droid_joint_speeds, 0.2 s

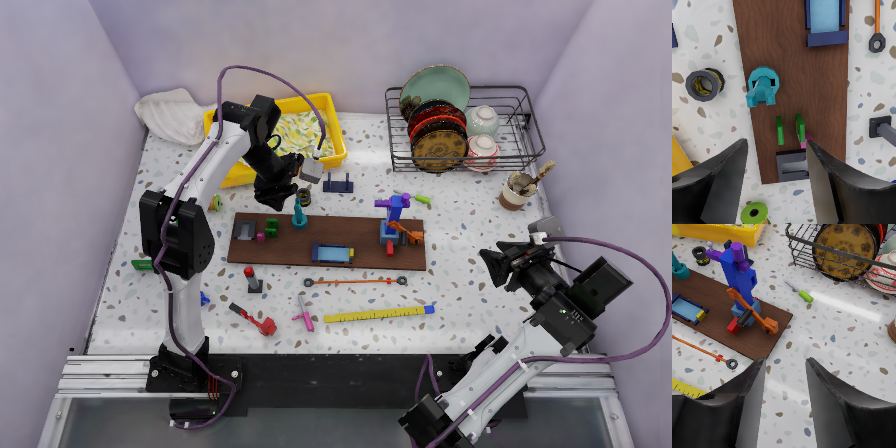R joints -52 32 44 -57 -72 -44, 191 -295 245, 88 41 -22, 43 -90 1, 32. L joints -19 119 114 -81 28 76, 368 125 146, -10 -46 -88, -99 12 5, 48. Camera -159 8 966, 49 -1 -87, 0 -100 1

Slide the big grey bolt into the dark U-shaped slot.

[0.00, 0.00, 0.00, 0.00, 0.00, 0.00, 0.61, -0.06, -0.59, -0.65, 0.13, -0.14, -0.21, 0.43]
